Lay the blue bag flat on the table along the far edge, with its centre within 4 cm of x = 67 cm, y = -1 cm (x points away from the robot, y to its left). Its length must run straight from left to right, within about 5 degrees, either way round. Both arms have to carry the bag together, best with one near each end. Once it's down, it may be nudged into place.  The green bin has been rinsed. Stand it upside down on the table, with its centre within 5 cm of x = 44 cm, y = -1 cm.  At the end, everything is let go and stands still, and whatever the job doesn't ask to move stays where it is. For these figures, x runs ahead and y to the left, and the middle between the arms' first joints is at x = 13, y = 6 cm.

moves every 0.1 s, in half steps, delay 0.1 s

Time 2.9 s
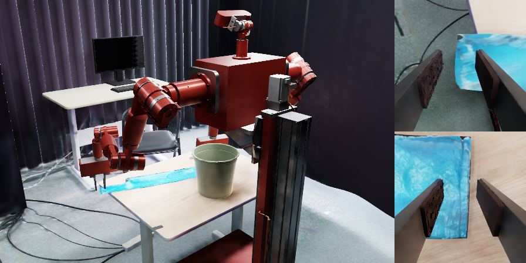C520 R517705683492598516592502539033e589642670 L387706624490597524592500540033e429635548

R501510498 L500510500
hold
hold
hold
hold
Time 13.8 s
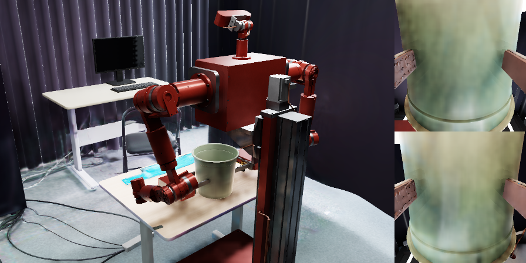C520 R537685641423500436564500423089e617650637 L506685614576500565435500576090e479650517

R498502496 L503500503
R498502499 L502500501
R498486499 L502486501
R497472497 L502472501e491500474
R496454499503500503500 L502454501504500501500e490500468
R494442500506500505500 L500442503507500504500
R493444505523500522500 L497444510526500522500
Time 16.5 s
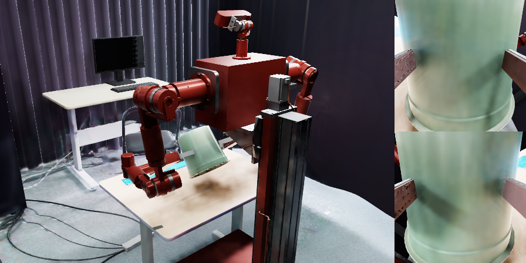C520 R521666661423500436448556564090e609649653 L490667635576501565554443438090e463650527

R492510506552498544500 L495504509552500541500
R495522503547500540500 L499516504549500538500
R496532499544500537500 L500526503544500537500
R498544496524498521500 L502540501526502522500
R500554497508498506500 L504550501510502506500
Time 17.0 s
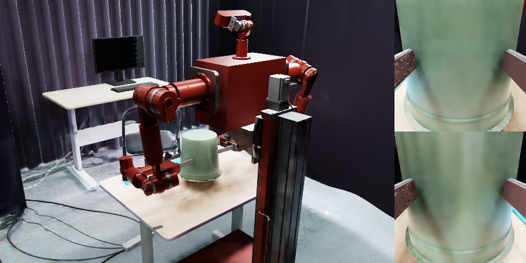C520 R519671663423500436436502577090e608648657 L488672636575501566566497425090e460649530

R500550497 L504544501
R498540499 L502536501
R498530499 L502526501e481496510
R500522497 L503518500e482496506
R500510497 L503506500
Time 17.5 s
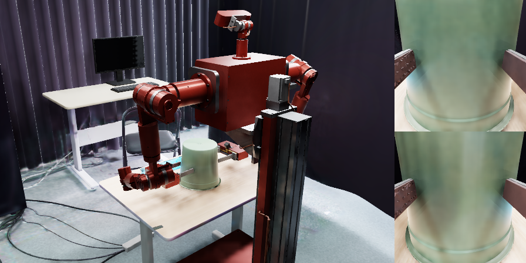C520 R519682663423500436436499577090e606647663 L488683637576500565565500424090e457648535

R498504496
R498502496
R500502497
R500502497
R498502496
R498502496
R501502496
R501502496
R498502496
R498502496
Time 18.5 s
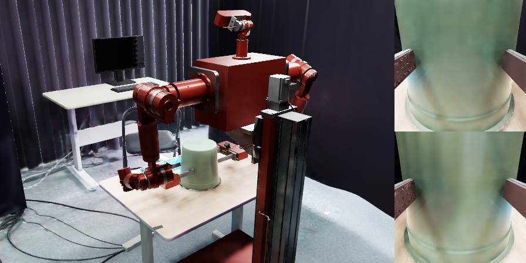C520 R519682663423500436436499577090e605646664 L488684637576501565565500424090e456648536

R500502497 L504498498
hold
R504502501 L498498496
R509504505 L494498492
R517502511 L486498486
R524502518 L477500481
R532494527 L468494473
R535488532 L463488469
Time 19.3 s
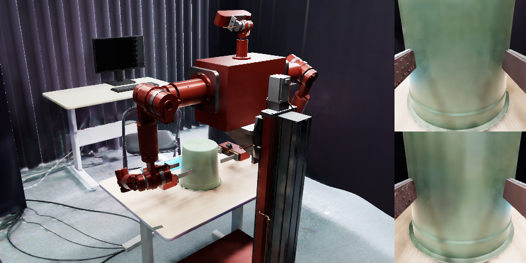C520 R523683665424500435435500576090e607646665 L486682633577499564564500423090e454648534

R537478531 L463480469
R535470530 L465470470
R529468525 L472468474
R524466521 L478468479
R518470515 L482472485
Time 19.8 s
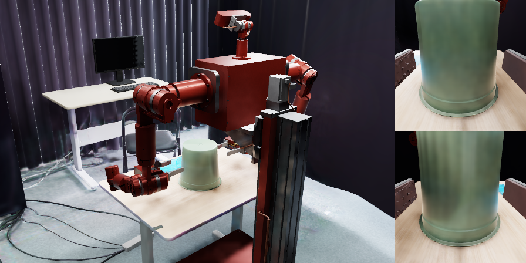C520 R531676672424500435435499576090e612646668 L477675626577499564564500423090e451648526

R515476513 L485476487
R508486506 L494486492
R503496503 L498496496
hold
hold
